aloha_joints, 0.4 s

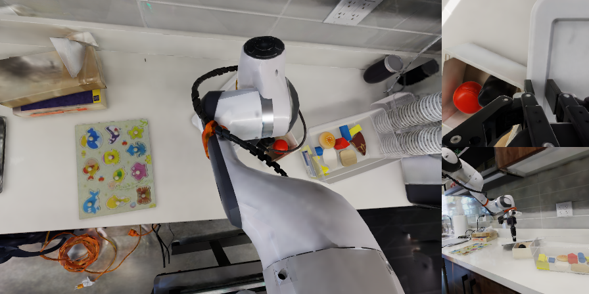R joints 27 31 -29 -100 0 115 45, 608 -8 84, -21 -22 -95, 66 69 -31, 19. Camera 454 200 700, 16 -17 -97, -4 -99 17
[0.479, 0.534, -0.504, -1.739, 0.005, 2.000, 0.783, 0.21]

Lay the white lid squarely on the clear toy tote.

[0.457, 0.408, -0.542, -1.751, -0.014, 1.910, 0.790, 0.00]
